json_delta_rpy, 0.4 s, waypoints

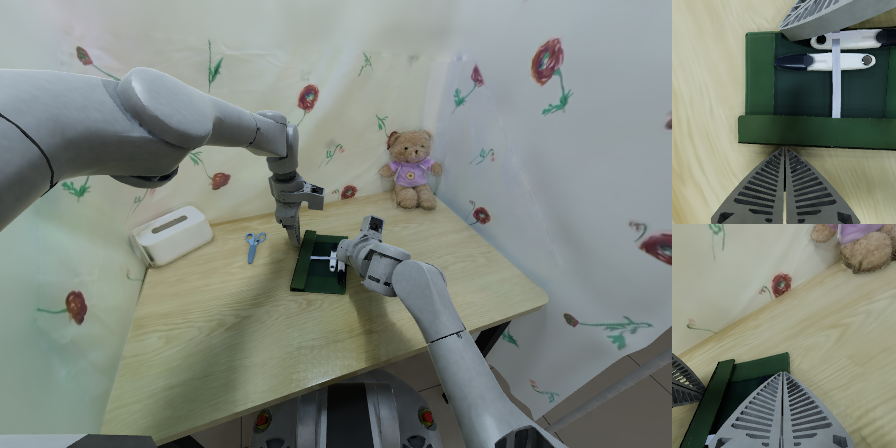R 479 -12 18, 79 17 -58, -8 -93 -37, 0. L 502 141 13, 6 -1 -100, -99 9 -7, 0. Base. Camera -116 24 578, 78 -1 -62, -1 -100 -1

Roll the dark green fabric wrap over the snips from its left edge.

{"right": {"position": {"x": -3.1, "y": 1.9, "z": -8.2}, "rotation": {"roll": -0.2, "pitch": 1.1, "yaw": 0.4}}, "left": {"position": {"x": -0.4, "y": -0.4, "z": 2.0}, "rotation": {"roll": 0.0, "pitch": 0.1, "yaw": -0.2}}}
